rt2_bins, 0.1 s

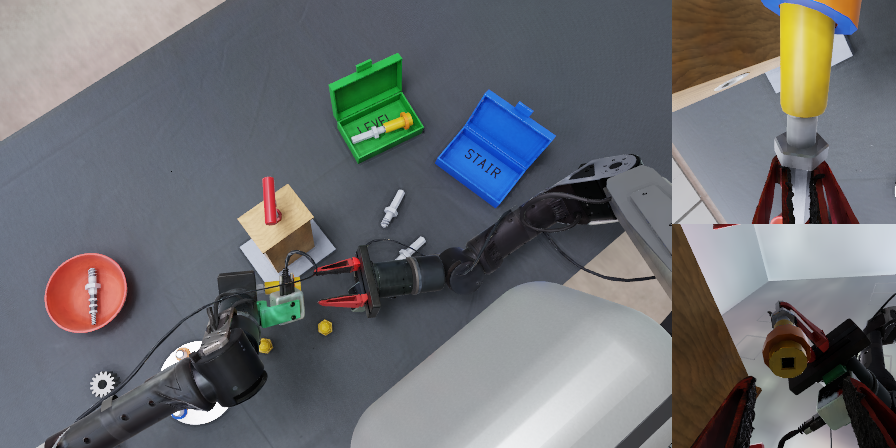R 332 -5 127, 50 85 15, -86 47 21, 43. L 404 101 143, 46 -22 -86, -70 51 -50, 14. Camera 222 61 919, 21 -17 -96, -63 -77 0

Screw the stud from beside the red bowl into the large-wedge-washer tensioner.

0 128 128 128 128 128 128 145 128 128 128 128 128 128 255
